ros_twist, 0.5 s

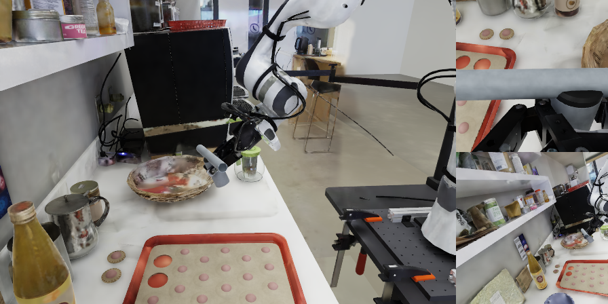R 562 -232 142, 75 23 -62, 20 -97 -12, 44. Camera 559 551 514, -6 -92 -38, -100 6 0

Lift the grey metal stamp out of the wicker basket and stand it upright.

twist: {linear: {x: -0.037, y: 0.058, z: -0.094}, angular: {x: -0.03, y: -0.63, z: 0.19}}
gripper: {position: 0.003}
